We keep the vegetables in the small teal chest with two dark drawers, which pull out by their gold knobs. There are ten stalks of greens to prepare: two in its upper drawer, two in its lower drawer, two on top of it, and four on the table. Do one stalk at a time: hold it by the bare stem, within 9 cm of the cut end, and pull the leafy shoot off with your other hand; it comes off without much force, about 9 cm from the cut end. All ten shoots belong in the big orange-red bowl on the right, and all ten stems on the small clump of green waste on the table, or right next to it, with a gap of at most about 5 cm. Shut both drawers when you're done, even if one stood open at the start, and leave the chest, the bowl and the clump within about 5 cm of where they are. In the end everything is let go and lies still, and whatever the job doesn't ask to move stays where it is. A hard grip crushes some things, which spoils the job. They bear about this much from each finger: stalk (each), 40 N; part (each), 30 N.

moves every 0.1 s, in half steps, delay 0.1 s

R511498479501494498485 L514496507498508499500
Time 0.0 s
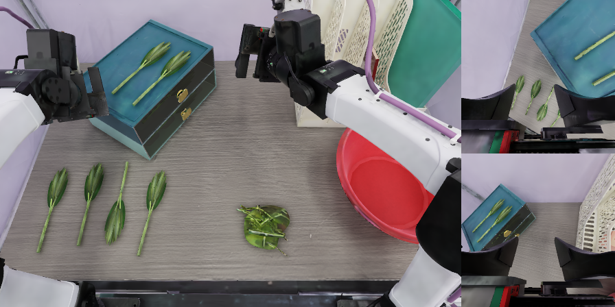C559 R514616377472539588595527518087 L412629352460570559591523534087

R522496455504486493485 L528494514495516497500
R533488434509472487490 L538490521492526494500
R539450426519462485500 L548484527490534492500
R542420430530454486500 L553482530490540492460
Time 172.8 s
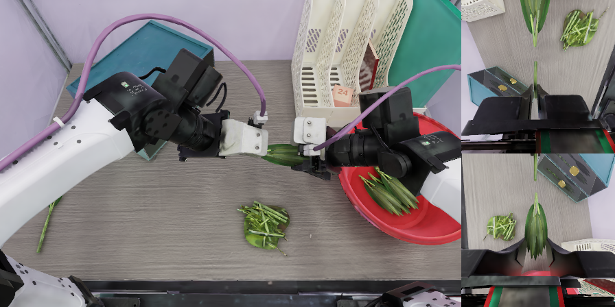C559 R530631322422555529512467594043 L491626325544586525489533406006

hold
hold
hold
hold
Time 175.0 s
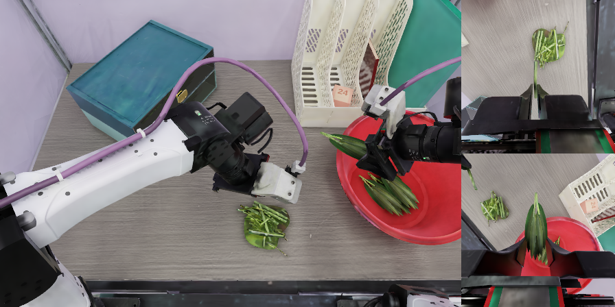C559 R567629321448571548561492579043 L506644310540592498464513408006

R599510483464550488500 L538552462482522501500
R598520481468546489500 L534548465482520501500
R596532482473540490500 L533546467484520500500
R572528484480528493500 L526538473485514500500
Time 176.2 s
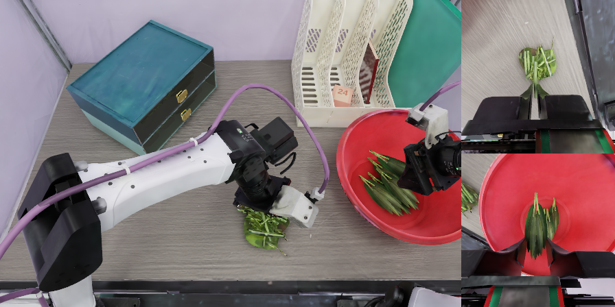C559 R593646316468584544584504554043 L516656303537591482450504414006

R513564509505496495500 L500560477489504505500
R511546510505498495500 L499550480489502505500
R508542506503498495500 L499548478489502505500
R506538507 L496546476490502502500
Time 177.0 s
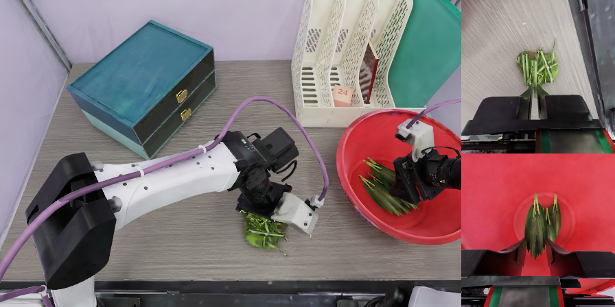C559 R595658317468583545584502555043 L517662302537591482449504414006

R503530497 L492542477489502505500
R503528497 L490544478489502505500
R503528497 L490542478489502505500
R503532495 L492542477489502505500
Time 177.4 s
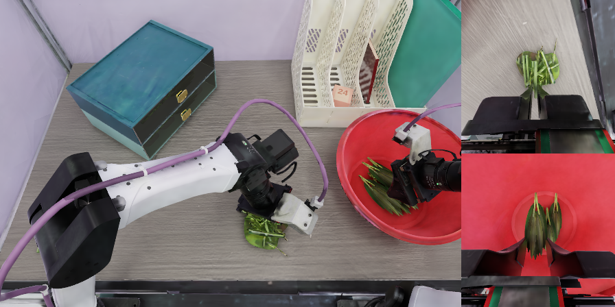C559 R595661317469583546584501555043 L517664302537591482449504414006

R503528495 L490540478489502505500
R503520495 L490538478489502505500
R501514498500498498518 L490534478489502505514
R501512496500498498518 L490532478489502505514
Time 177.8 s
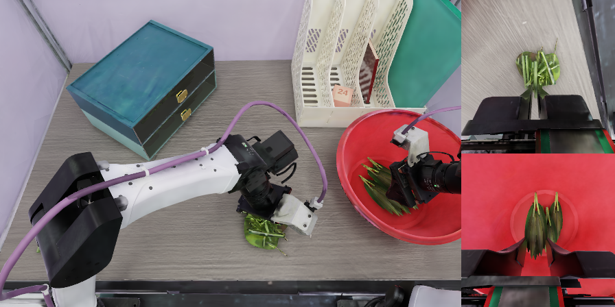C559 R595662317469583546584502555044 L517665302537591482449504414007

R501512496498498499514 L490532478489502505512
R499514494 L491530480489502505500
R499512494 L494518485493502504500
R499510494 L500506492
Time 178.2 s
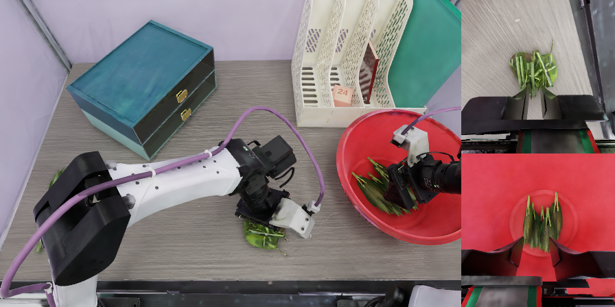C559 R595663316469583545583501555060 L516669300535591478448499414020

R501506498 L501498498
L500496500
hold
hold
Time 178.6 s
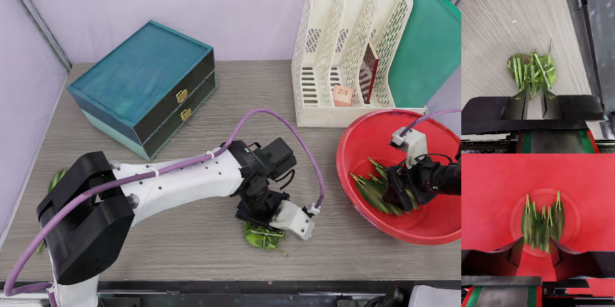C559 R595664316468584545583502555060 L516669299535591477448498415020

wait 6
R500474500 L490472501502496500500
R500450500 L479448499500492500500
R497422503505500503500 L454444499502482500500
R496394509509498504500 L434442500502470500500
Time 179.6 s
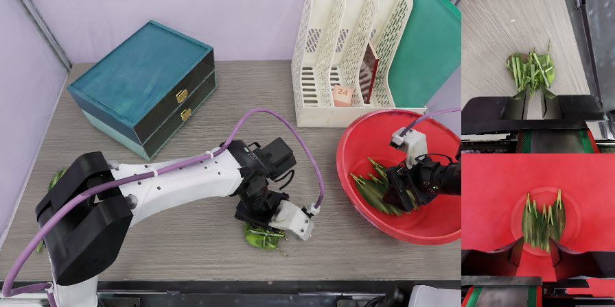C559 R595663316468584543583503555060 L515668299534591477448498414020

R493390506512496505500 L426454500502464500500
R484388504513494511512 L422470509502458500500
R475392500515490519512 L423484513504456501500
R471396499518490522509 L427492514506458500500
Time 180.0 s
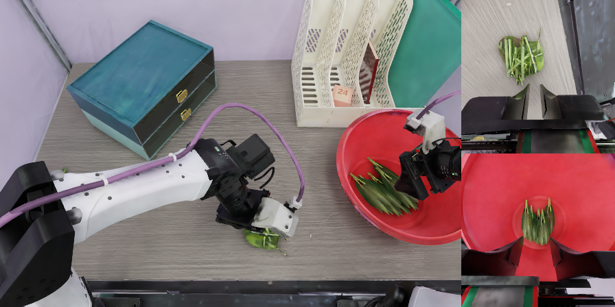C559 R597647318468582548583499556071 L503662296537591481463496407020

R469396502520488522500 L424492517508454498500
R466396502522488521500 L422490520510450498500
R468410502519488520500 L434490523510456498500
R469418502517490518500 L433490521510456498520
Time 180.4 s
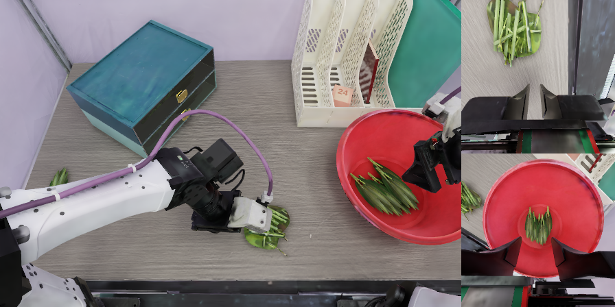C559 R596637320462576553581500559071 L491662295539591487480495402020

R471426499515490517500 L429494522510454498520
R473434499514492515500 L432498517508458498514
R475448498511494512500 L426496519506456499500
R479464497509496510500 L427494520508454498500
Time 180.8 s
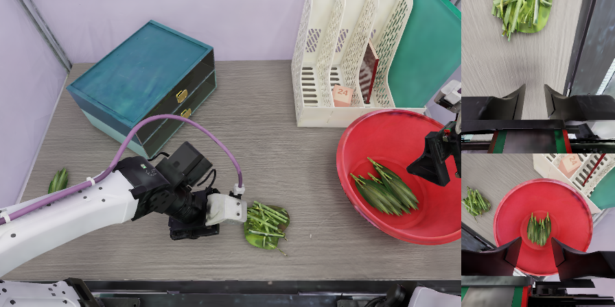C559 R594629320457571555579501561071 L479661295541591497501496400040

R481470497506496509500 L434498517506460500500
R483470498508496508500 L425500515507458502500
R484470500508496506500 L421500514507456502500
R485470500508496506500 L424504511505460503500
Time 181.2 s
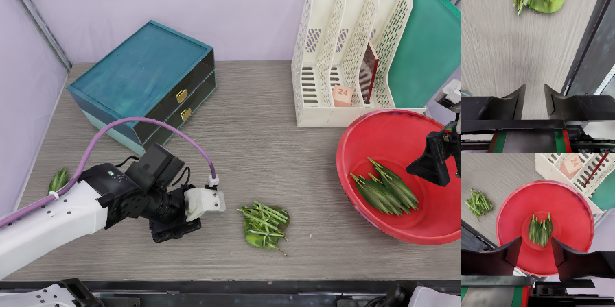C559 R593629320455571555579502561071 L468661295542591506520497402040

R488472501507498504500 L418502508505456503500
R492478500507498504500 L415502505503456503500
R496488499 L422506501501460504500
L415506499500460506500
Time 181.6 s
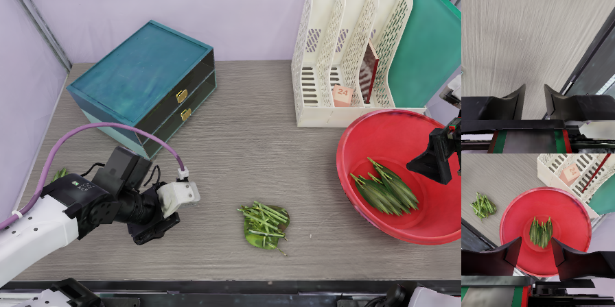C559 R592626320453568557578501562071 L458661296541590515538499407040

L413506497500460506500
L419508498498462507500
R502504501 L416508494498462507500
R502504501 L414508493497464505500
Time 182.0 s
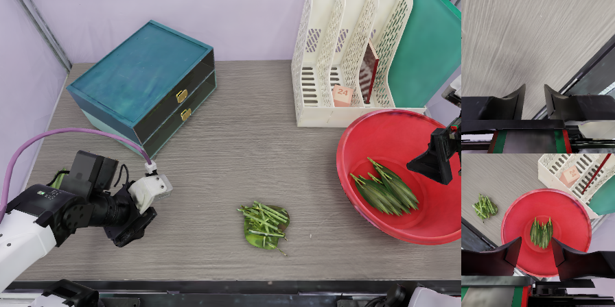C559 R591625320453567557578502563071 L447661296537590524556499417040

R502504501 L420510493497468505500
R502504501 L417508490499468504500
R502504501 L421508489499468502500
R502504501 L431508488499474502500
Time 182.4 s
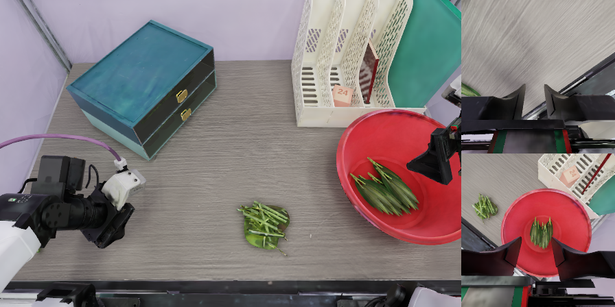C559 R591625320453567557578502563071 L432662296529591531574499433040

L425506490498470500500
L425508490498472500500
L434506490498474500500
L430508491498472500500
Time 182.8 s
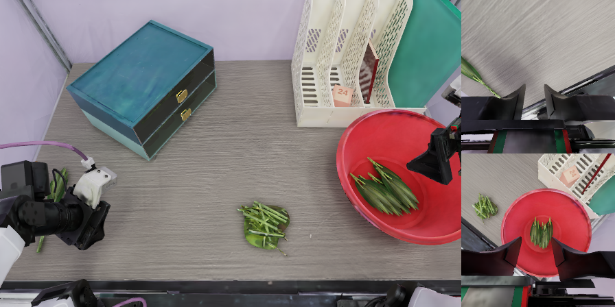C559 R591625320453567557578502563071 L419662295521591537587500450040

L426508492498472499500
L435506494498474499500
L428502500500472500500
L424496509505472503500
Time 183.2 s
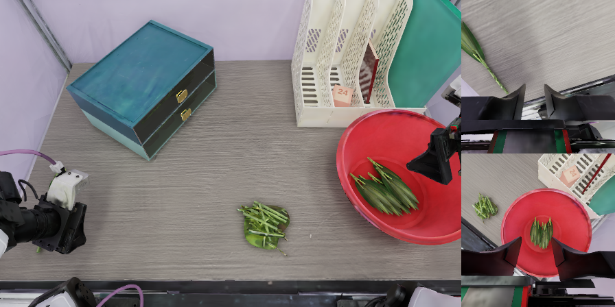C559 R591625320453567557578502563071 L410665292517592536593497465040

L415492513507470504500
L409490515508468506500
L418488517508474506500
L424490517508476506500
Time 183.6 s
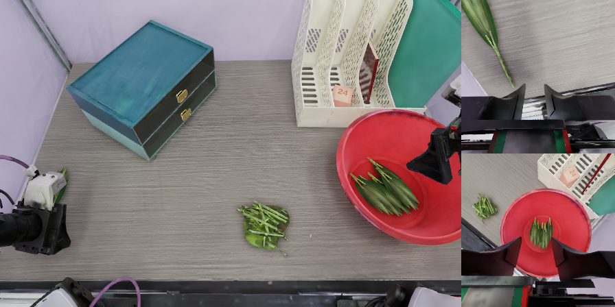C559 R591625320453567557578502563071 L399665291511592538598496482040

L444490516506484507500
L448490515506486507500
L450490515506486507500
L452490512506486507500
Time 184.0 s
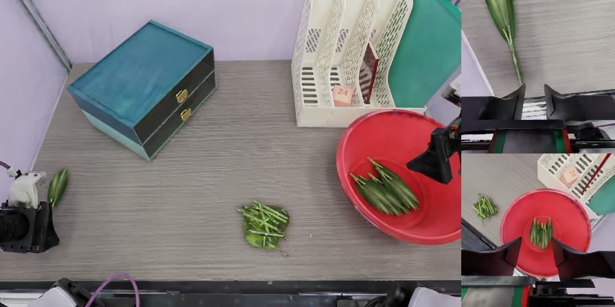C559 R591625320453567557578502563071 L394665292507592539599496490040

L453490512506486507500
L459490510503488505500
L459490510503486505500
L461490510503488505500
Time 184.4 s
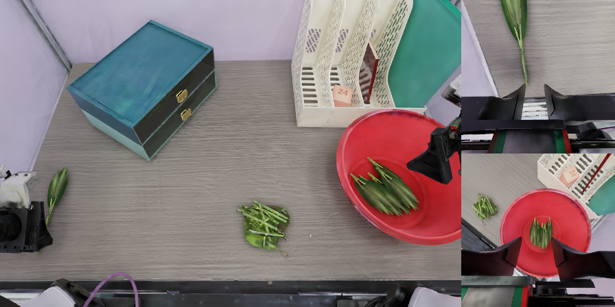C559 R591625320453567557578502563071 L390665292505592540600497494040

L463492509503488505500
L461492508503486505500
L459492508503486505500
L465490507503488505500
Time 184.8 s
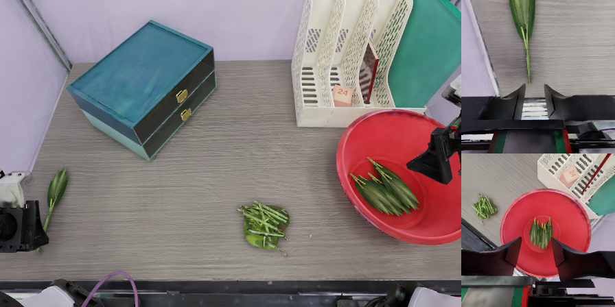C559 R591625320453567557578502563071 L388666292504592540600497498040

L469490508503492505500
L475490508503494505500
L477490508501494506500
L477490508501494506500
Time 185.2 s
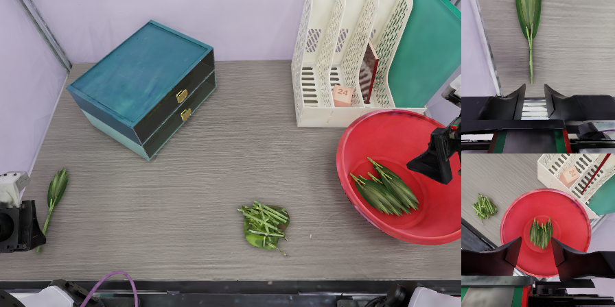C559 R592625320453567557578501562071 L387666292503591540600497500040

L477490508501494506500
L479492507501496506500
L486496501
L493500498
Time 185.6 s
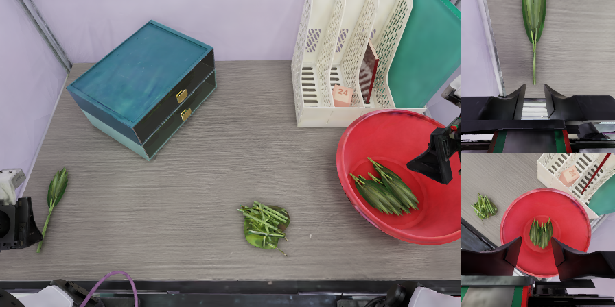C559 R592625320453567557578501562071 L384664293500591542600499502040

L497502497
hold
hold
hold
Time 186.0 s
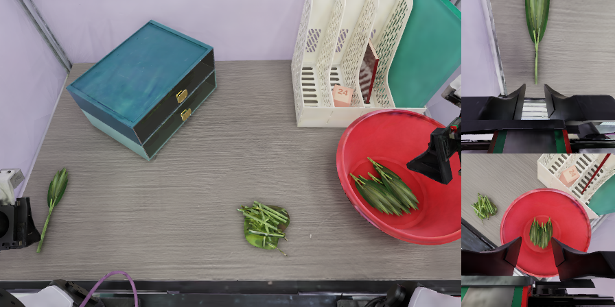C559 R592625320453567557578501562071 L384664293499591541600500503040

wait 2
L502514500
L504526501
L504538501500504498500
L510546499
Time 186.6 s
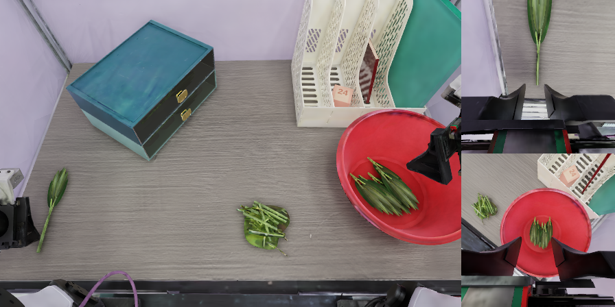C559 R592625320453567557578502562071 L383665294498591542600501503040

L512546499
L509538502
L509528502
L509526502
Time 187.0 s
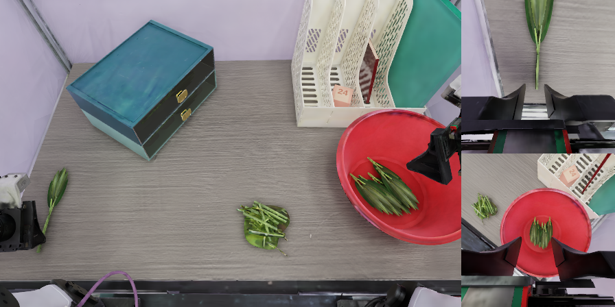C559 R592625320453567557578502562071 L383671294499591541600499503040

L511526501
L513526501
L515528500
L515528502
